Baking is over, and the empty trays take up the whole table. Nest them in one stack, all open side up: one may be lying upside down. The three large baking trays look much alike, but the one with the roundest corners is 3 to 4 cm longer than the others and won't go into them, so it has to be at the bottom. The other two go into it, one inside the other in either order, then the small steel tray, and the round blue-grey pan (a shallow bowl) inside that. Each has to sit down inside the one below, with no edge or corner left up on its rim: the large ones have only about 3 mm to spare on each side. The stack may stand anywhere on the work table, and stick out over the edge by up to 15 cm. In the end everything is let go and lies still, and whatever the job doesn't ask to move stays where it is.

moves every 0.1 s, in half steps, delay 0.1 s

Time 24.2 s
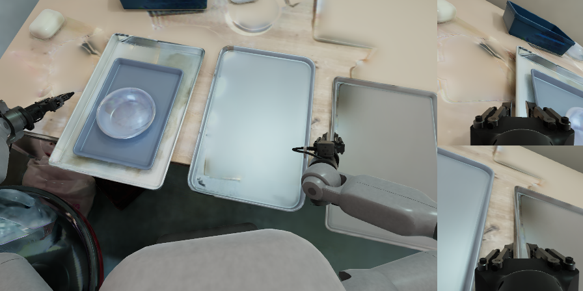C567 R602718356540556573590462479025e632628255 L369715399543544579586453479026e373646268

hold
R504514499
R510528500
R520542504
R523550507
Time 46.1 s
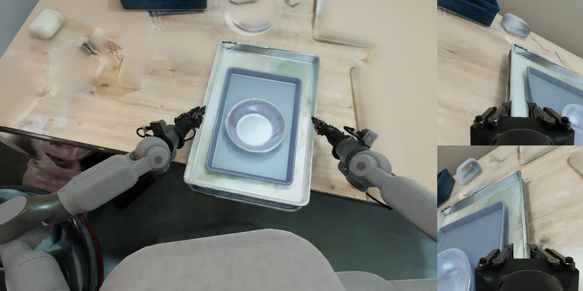C567 R589711366483557581585549483024e635624230 L487708379542541581586453479026e382666268

R552426447 L438444465e451478451
R548430447 L444446464e457484450
R539450459 L457468471
R534466472 L465486481
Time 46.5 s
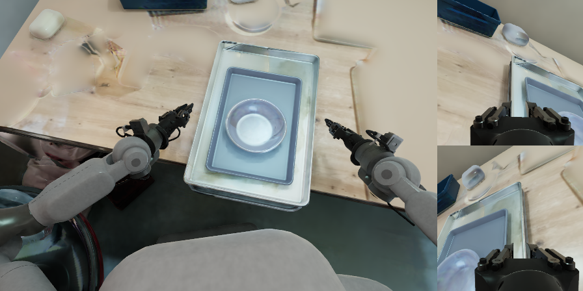C567 R595697357484556581585549483024e633619216 L478694373542541581586453479026e374662261

R524486484 L478504489
R518496493 L480512498
R513504497 L484518499
R513504497 L484518501
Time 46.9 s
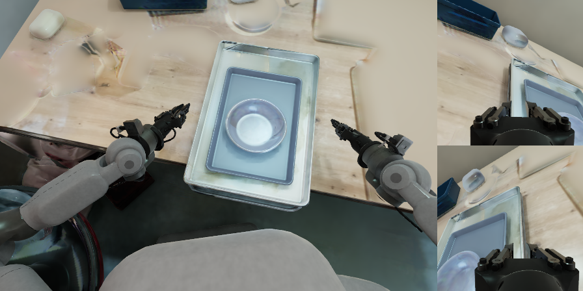C567 R597695356484556581585549483024e632618212 L478693371542541581586453479026e372661259

R511502496 L484518501
R509502498 L488514500
R504502499 L492510500
L496508501
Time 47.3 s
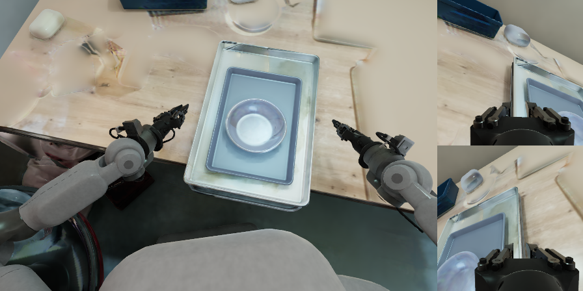C567 R598696355485556581585549482024e632618212 L476694371541542581586454480026e372661259

L496506501
hold
hold
hold
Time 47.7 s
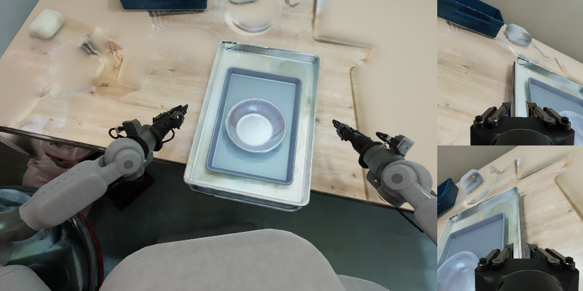C567 R598696355485557581585549482024e632618212 L476695371541542581587454481026e372661259

hold
hold
hold
hold
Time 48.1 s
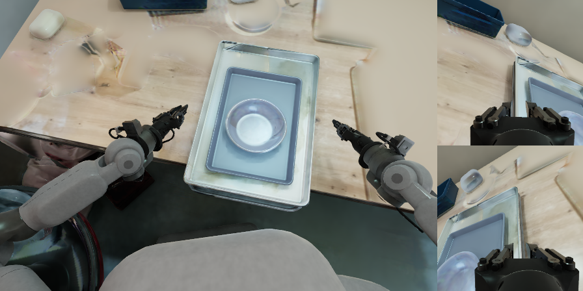C567 R598696355485557581585549482024e632618212 L476695372541543581587454481026e372661259

hold
hold
hold
hold
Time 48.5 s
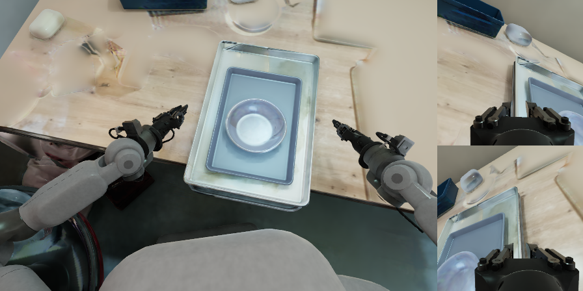C567 R598696355485557581585549482024e632618212 L476695372541543581587454481026e372661259

hold
hold
hold
hold
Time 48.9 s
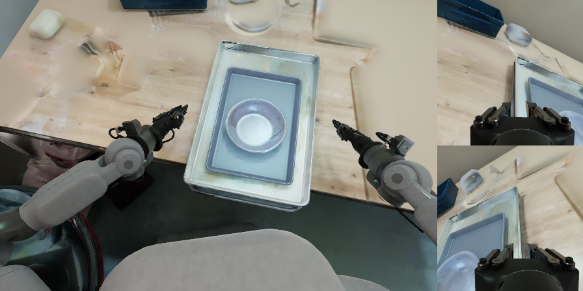C567 R598696355485557581585549482024e632618212 L476695372541543581587454481026e372661259

done
